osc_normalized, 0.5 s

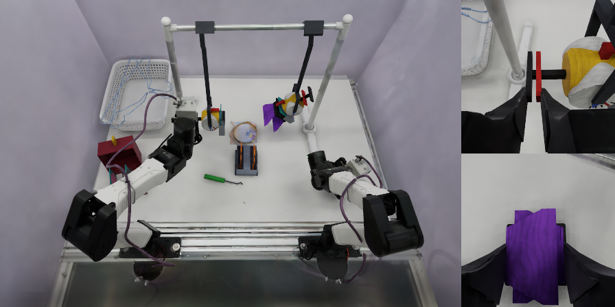R 223 -387 42, 31 -80 -50, -93 -37 1, 62. L 376 170 200, 95 0 -30, -1 -100 -1, 17. Camera -177 35 956, 50 0 -87, 0 -100 0

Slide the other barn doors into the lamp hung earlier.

[0.071, 0.230, 0.307, 0.213, -0.093, 0.098, 0.52, -0.169, 0.001, 0.070, 0.003, 0.155, -0.003, 1.00]
